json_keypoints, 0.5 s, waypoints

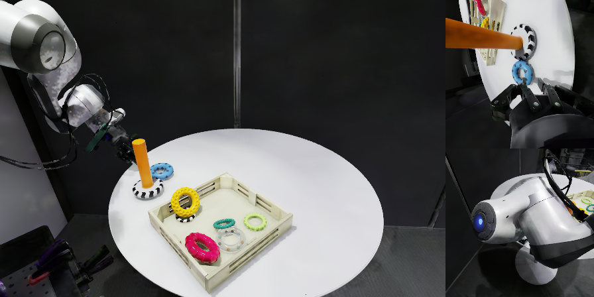R 543 318 49, 34 -61 -71, -36 62 -70, 37. Camera 191 -506 568, 60 64 -49, 72 -69 -2
{"arm": {"points": [502.0, 391.6, 134.3, 553.5, 300.7, 68.7, 532.9, 335.9, 28.6]}}

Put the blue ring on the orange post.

{"arm": {"points": [517.1, 366.8, 105.8, 570.0, 274.7, 43.0, 549.9, 309.6, 1.5]}}
